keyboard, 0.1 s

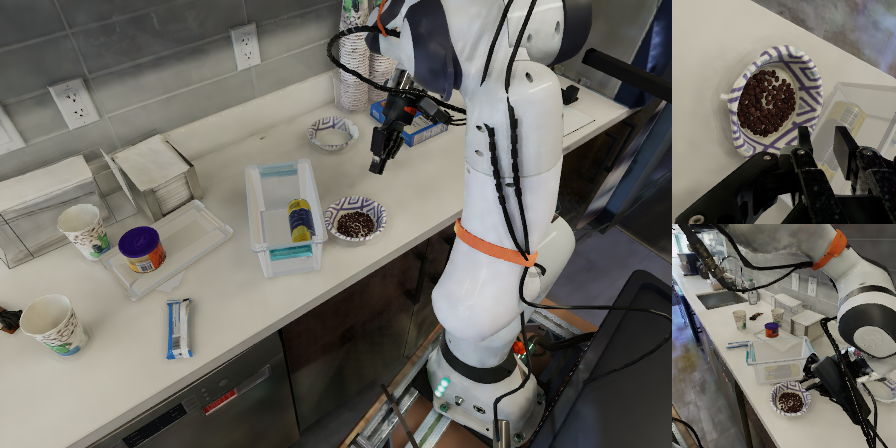R 89 704 816, -35 77 -54, -47 -64 -61, 24. Camera 854, -1 74 67, 100 1 0

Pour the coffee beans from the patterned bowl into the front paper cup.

> d4 f14 w7 x1
